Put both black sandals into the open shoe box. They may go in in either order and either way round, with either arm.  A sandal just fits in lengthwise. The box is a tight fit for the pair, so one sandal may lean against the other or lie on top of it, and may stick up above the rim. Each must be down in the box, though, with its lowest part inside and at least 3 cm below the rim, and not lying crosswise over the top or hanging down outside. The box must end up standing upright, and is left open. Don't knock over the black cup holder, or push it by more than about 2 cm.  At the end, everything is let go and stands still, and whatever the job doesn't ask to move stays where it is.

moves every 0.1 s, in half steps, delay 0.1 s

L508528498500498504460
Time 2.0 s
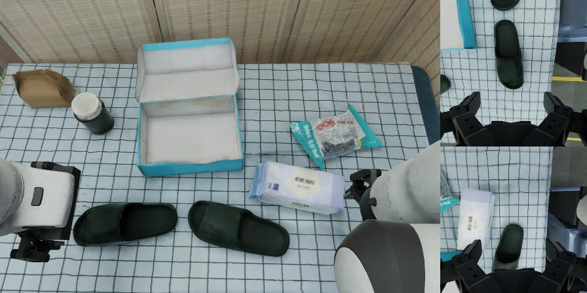C568 R556637266500600499500499400085e556551149 L430633270497600504498504400085e432552148

L514558495498496508460
L520574495497494510462
L518570497499494510472
L516564497499494510481
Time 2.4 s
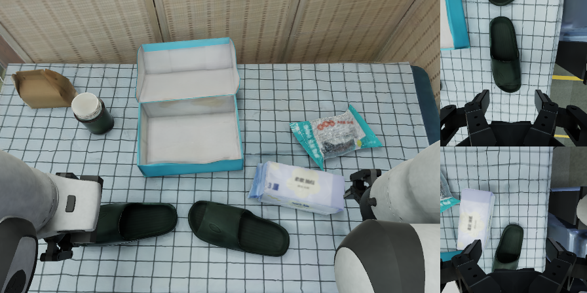C568 R556637266500600499500499400085e556551149 L433644269492600503501503400056e433551151

L516566495498496508491
L516568499498496508500
L516566499499494510500
L516566495499494510500
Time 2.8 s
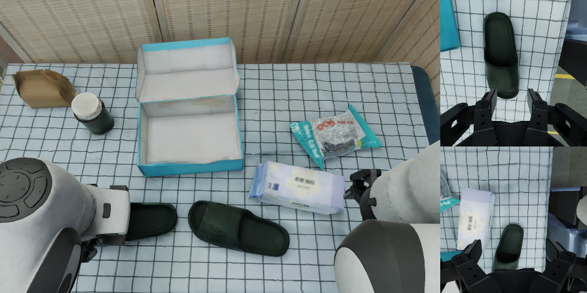C568 R556637266500600499500499400085e556551149 L437658268486599501504501400042e435548158

L514566497499494510500
L512566499497494510500
L512562499498496508500
L508540500
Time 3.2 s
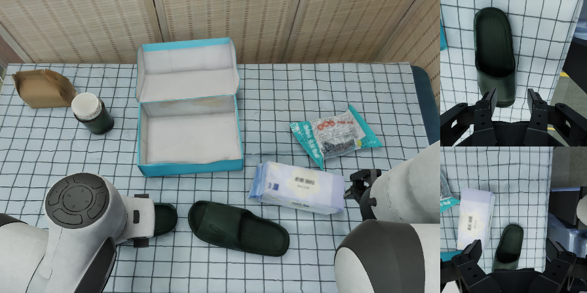C568 R556637266500600499500499400085e556551149 L440671266479598499508500400042e438545168

L502528500500498504500
L502528500
L508534498500498504500
L504530500
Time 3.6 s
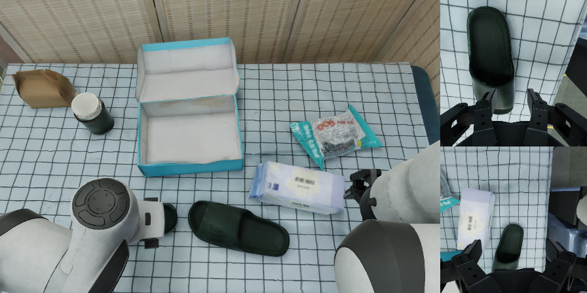C568 R556637266500600499500499400085e556551149 L441678266477597498510500400042e439544176

L500520500500498504500
L502516500
L504516502
L502514502
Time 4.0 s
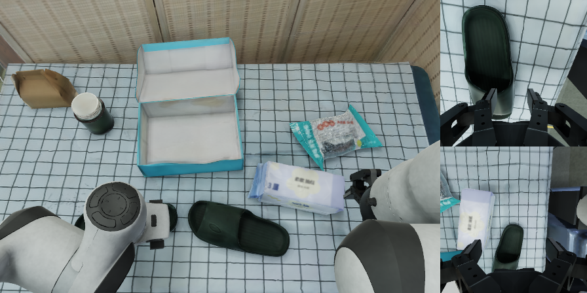C568 R556637266500600499500499400085e556551149 L442682266476597497511500401042e439544181

L500516500500498502500
L502514500
L504508502
L502502502
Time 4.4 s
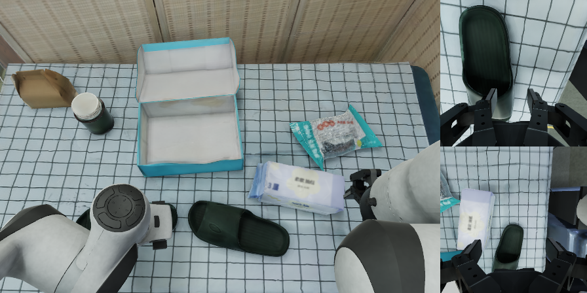C568 R556637266500600499500499400085e556551149 L442685266475597497511500401042e439544184

hold
hold
hold
L488528501500502502500
L480548501
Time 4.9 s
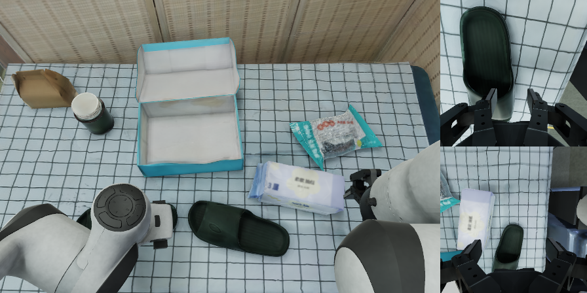C568 R556637266500600499500499400085e556551149 L442686266474597497511500401042e439544186

L484548503
L490534503
L494524504
L494530500
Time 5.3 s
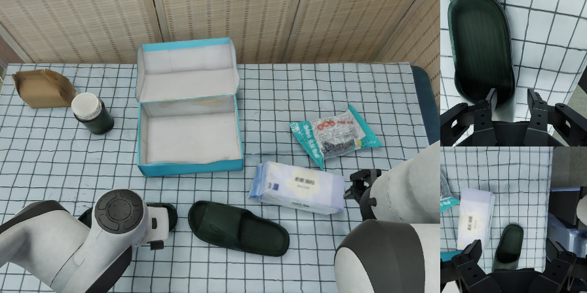C568 R556637266500600499500499400085e556551149 L439694266474597497510500401042e437544196

L494526502
L494516504
L496514502
L498516500
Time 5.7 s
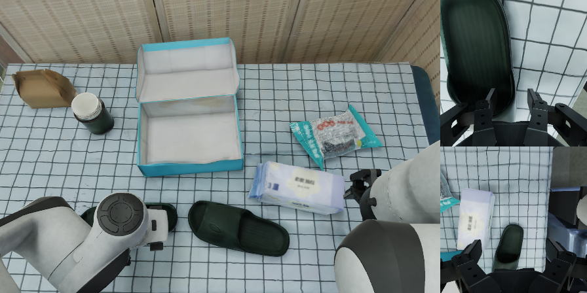C568 R556637266500600499500499400085e556551149 L438698266474597497510500401042e435545202

L496516502
L496514504
L496512502
L498508502500500500460
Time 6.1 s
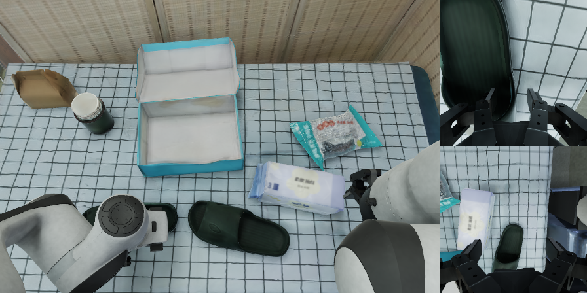C568 R556637266500600499500499400085e556551149 L437701266474597497510500401042e434546206

L500506502500500500460
L500502502500500500462
L500502500500500500472
L498500500500500500482
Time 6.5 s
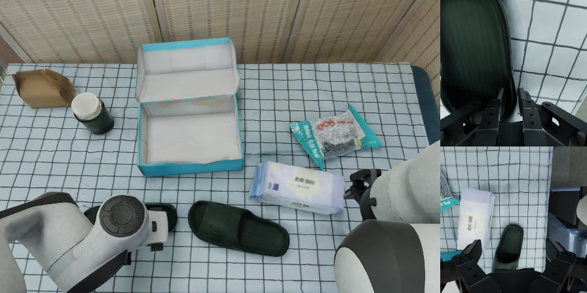C568 R556637266500600499500499400085e556551149 L437702266474597497510500401014e433546207

L498500500500500500491
L498500502500500500494
L500500502500500500494
L502460504500500500494
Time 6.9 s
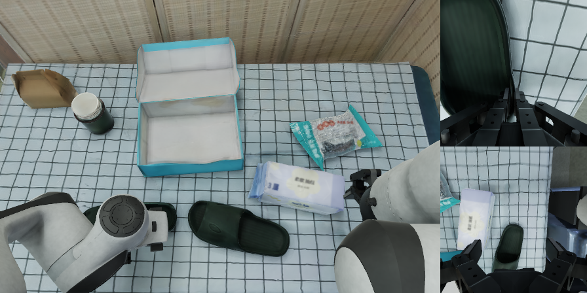C568 R556637266500600499500499400085e556551149 L437702266474596497510500401006e434546205

L506420506500500498494
L515392517502502494494
L523398519500502492494
L532418540499500488494
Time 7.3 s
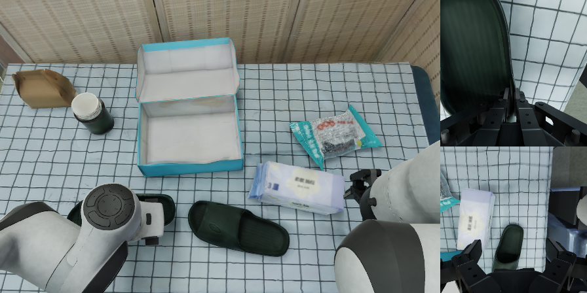C568 R556637266500600499500499400085e556551149 L439686269476597499510501400006e439544189

L537420554499500486494
L528454536501500490494
L510488505
L499510490
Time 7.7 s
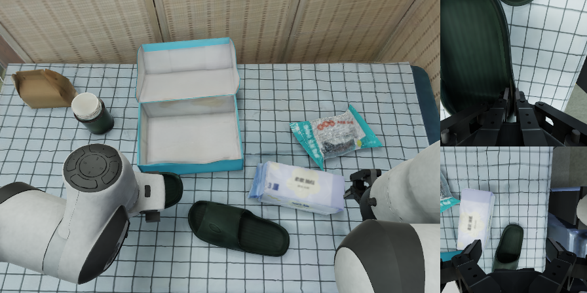C568 R556637266500600499500499400085e556551149 L444673277483599499510501400006e438544182

hold
L502496502
hold
hold
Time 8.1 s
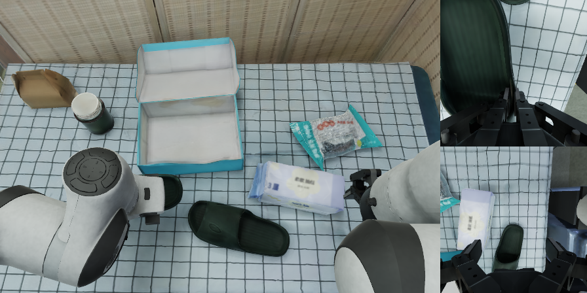C568 R556637266500600499500499400085e556551149 L444674277484599499510501400006e438544182

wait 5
L515490523500500496494
L531480548500500494494
L542474563498502492494
L541478559496502492494
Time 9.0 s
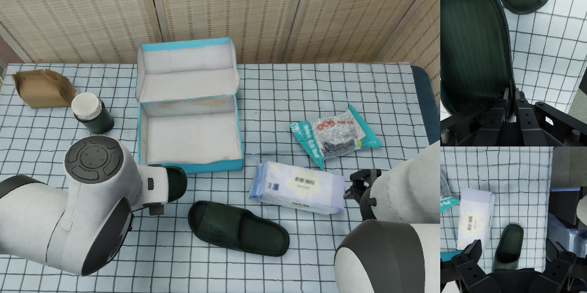C568 R556637266500600499500499400085e556551149 L448671283486599500510501400006e438544185

L537480556499502490494
L537480558500500492494
L524488538
L524490536498500496494
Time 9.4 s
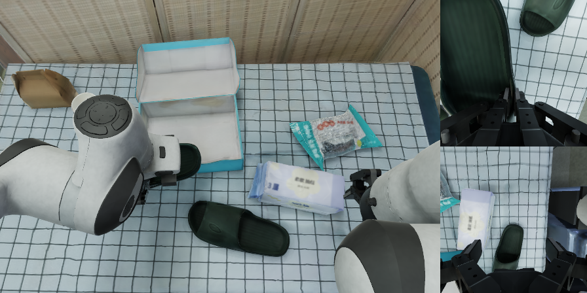C568 R556637266500600499500499400085e556551149 L456667294492600500509501400006e437544194

L529486546498502492494
L540480563499502490494
L524490540
L522492535500500496494
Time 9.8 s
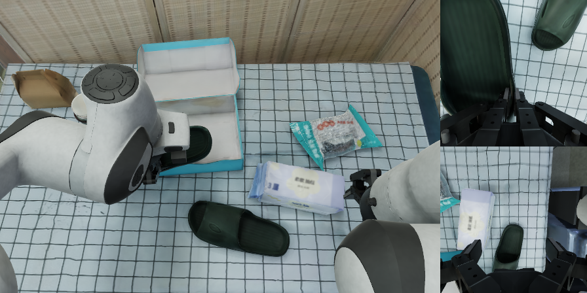C568 R556637266500600499500499400085e556551149 L462663303497600500508500400006e437545202

L531488546500500494494
L544484567501500490494
L525494544498500494494
L520498537498500496494
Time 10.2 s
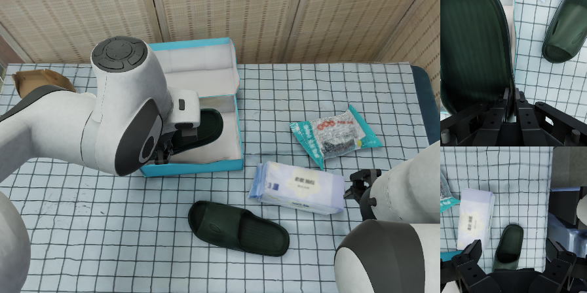C568 R556637266500600499500499400085e556551149 L469661313502600500508500400006e437547209

L529494546500502494494
L542492567500502492494
L524500542
L518514535498500496494
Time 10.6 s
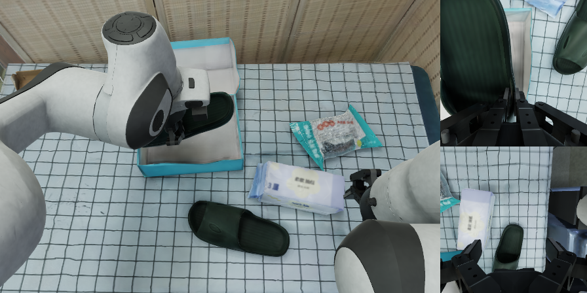C568 R556637266500600499500499400085e556551149 L475660322507600500507500400006e436550218

L523522545500500496494
L525524548
L508544535
L493556522500500500494
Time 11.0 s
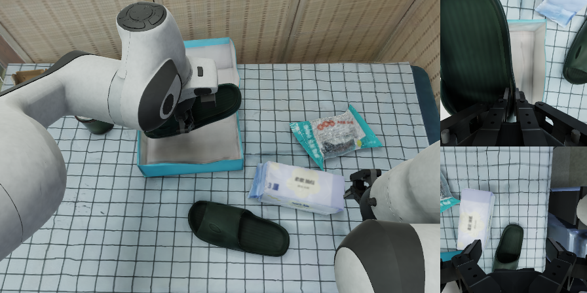C568 R556637266500600499500499400085e556551149 L479664330509600500507499400006e436555226

L493548516
L493554512
L488554507
L488544505
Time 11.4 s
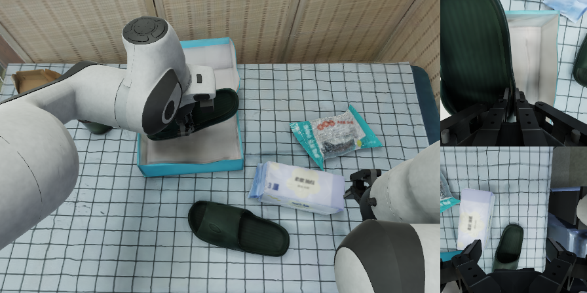C568 R556637266500600499500499400085e556551149 L478674332510600500507499400006e436558232

L488550507502500504494
L490546507502500508494
L492562506499500512494
L496566506499500514494
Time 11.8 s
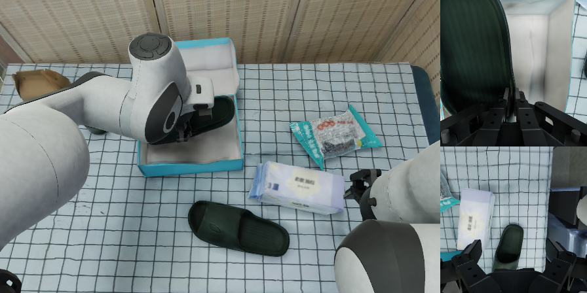C568 R556637266500600499500499400085e556551149 L476684332506600500507499400006e437561236

L498536508501500512494
L500524506501500516494
L500524506499500520494
L504534506497500520494
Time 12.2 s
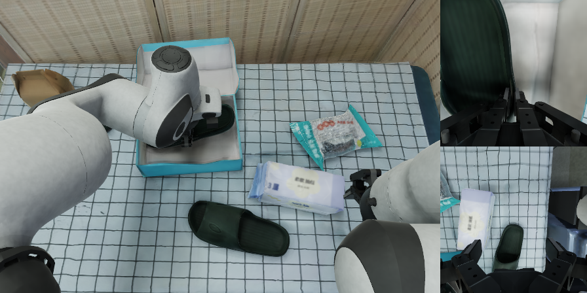C568 R556637266500600499500499400085e556551149 L476692333497600499507500400006e440566240

L504524506499500512494
L496516506501500512494
L496512504499500514494
L504518502499500516494
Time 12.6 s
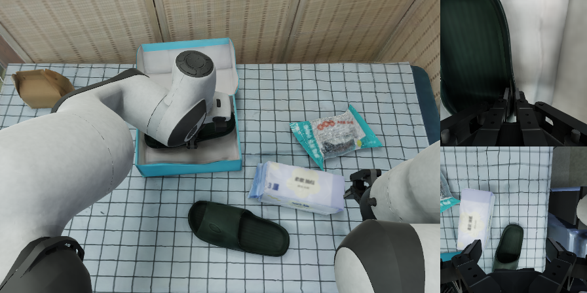C568 R556637266500600499500499400085e556551149 L477696333487599499507499400006e444569243

L504518504499500514494
L500518504499500512494
L500516504499500512494
L500512504500500508494
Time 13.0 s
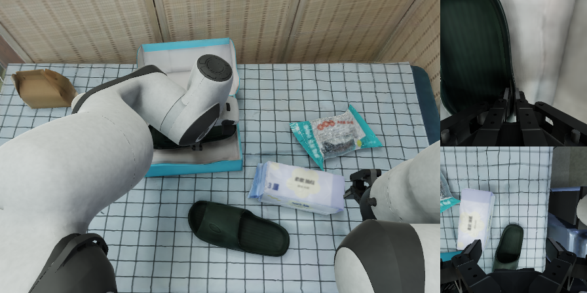C568 R556637266500600499500499400085e556551149 L478699333478598497507499400006e448572245

L498506502
L496504502
L496504502
L498504502
L498504502
L498504502
L498504502
L498502502
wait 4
L500500500500500500525
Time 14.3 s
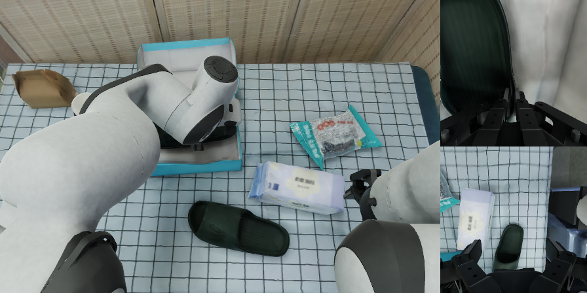C568 R556637266500600499500499400085e556551149 L478700334476597497507499400006e450573246

L500496500500500500525
L506478500500500500523
L512458501500500500513
L520432493500502500506
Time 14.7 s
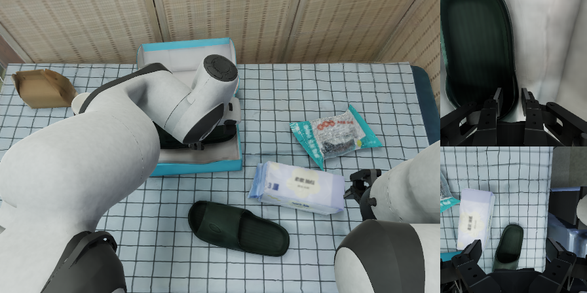C568 R556637266500600499500499400085e556551149 L478698334476597498507499400029e450573245

L525422487
L534422470500506498500
L541426454498512496500
L544448441498512496500
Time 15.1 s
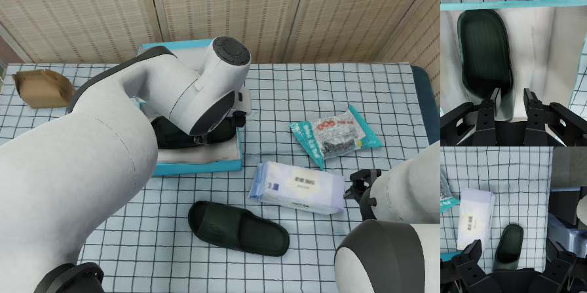C568 R556637266500600499500499400085e556551149 L484683332477597499503499400033e450566239

L540466440500510496500
L538478442500510496500
L540486440500510496500
L540488438500510498500
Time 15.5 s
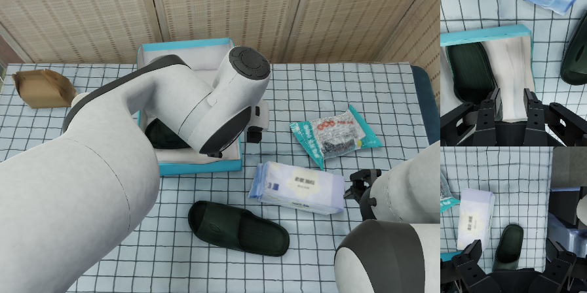C568 R556637266500600499500499400085e556551149 L493676320479598500494499400033e449559230

L542496436500510496500
L525498457
L523498459500504498500
L529504452500508498500
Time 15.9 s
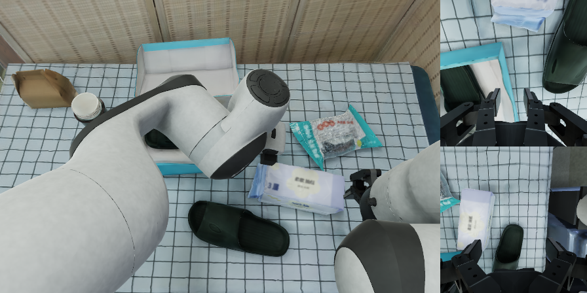C568 R556637266500600499500499400085e556551149 L500676310481598501488499401033e450556224

L544508433500510496500
L527502454
L520504461502504498500
L527512454500508498500
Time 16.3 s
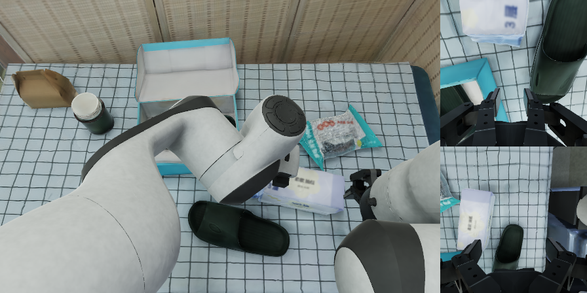C568 R556637266500600499500499400085e556551149 L506677300483599502483499402033e451554220

L538518436500510498500
L525508455
L514506473502504498500
L511512477
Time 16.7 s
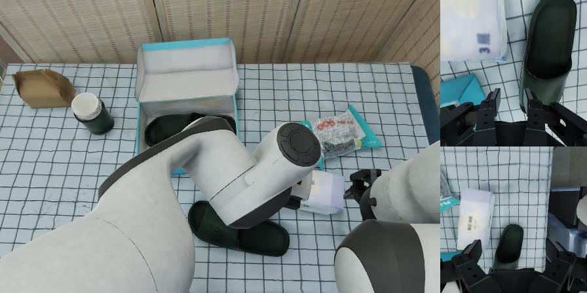C568 R556637266500600499500499400085e556551149 L512680291485599503477499403033e452553218

L516518471500504498500
L513512477
L509508485502502500500
L507506484
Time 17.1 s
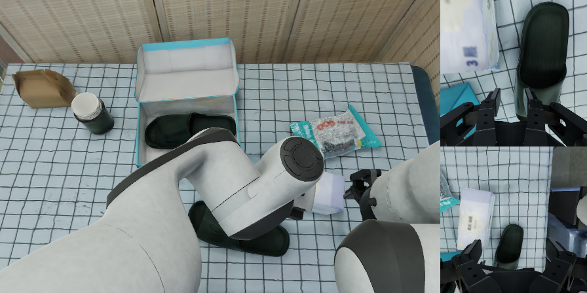C568 R556637266500600499500499400085e556551149 L515683287486599503475499403033e453553218

L509506485500502500500
L507506486
L507506488500502498500
L507506486
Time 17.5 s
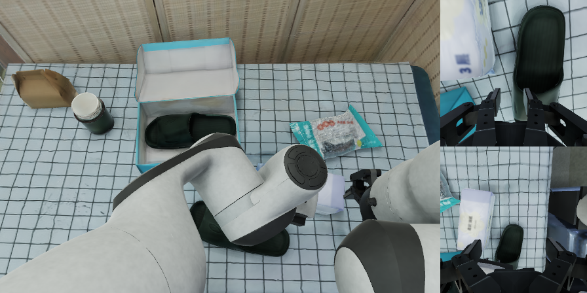C568 R556637266500600499500499400085e556551149 L516685285486599503474500404033e453554218

L505502488
L500498494
L500498498
L500498496
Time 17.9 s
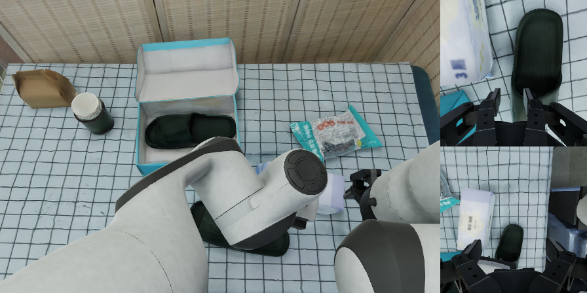C568 R556637266500600499500499400085e556551149 L517686283487599503473500404033e453554218

hold
hold
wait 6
L496528500500494500500
L492550498500490500500
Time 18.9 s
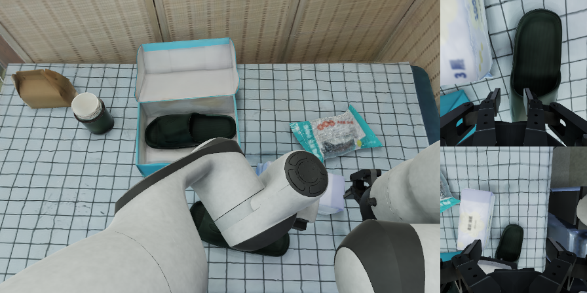C568 R556637266500600499500499400085e556551149 L517686283486599504474500403033e453554218

L494548500500492500500
L498534502
L500522504
L498530502
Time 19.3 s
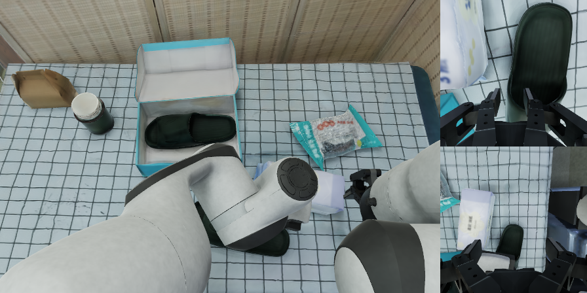C568 R556637266500600499500499400085e556551149 L515694282486599503478500402033e455556222

L498526502
L498516504
L500512502
L500516502
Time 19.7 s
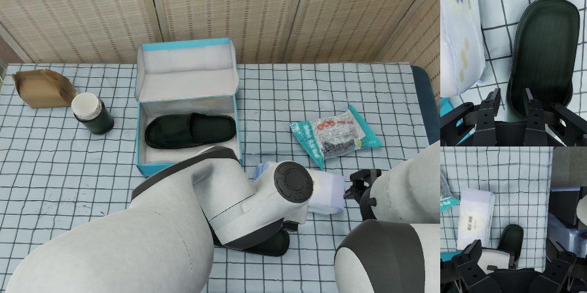C568 R556637266500600499500499400085e556551149 L515699283486599503478500402033e456558225

L500518502
L500516504
L500510504
L502508504500502500467
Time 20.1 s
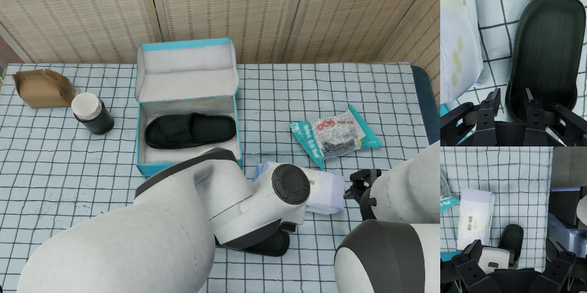C568 R556637266500600499500499400085e556551149 L515702283486599503478500402033e457559226

L502504508500506500467
L502504506500506500472
L502502504500502500481
L500502502500500500491
